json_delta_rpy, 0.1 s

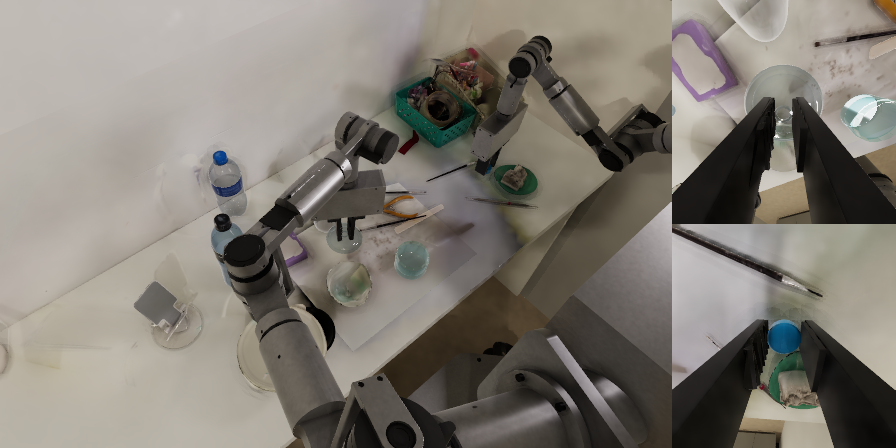R 411 -352 40, 0 0 -100, 13 -99 0, 29. L 440 88 108, 0 0 -100, -51 -86 0, 15. Camera -4 467 952, 45 -36 -81, -63 -78 0

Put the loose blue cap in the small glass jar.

{"right": {"position": {"x": -5.0, "y": 21.2, "z": 7.1}, "rotation": {"roll": 0.1, "pitch": -0.9, "yaw": 2.1}, "grip": 0.31}, "left": {"grip": 0.00}}
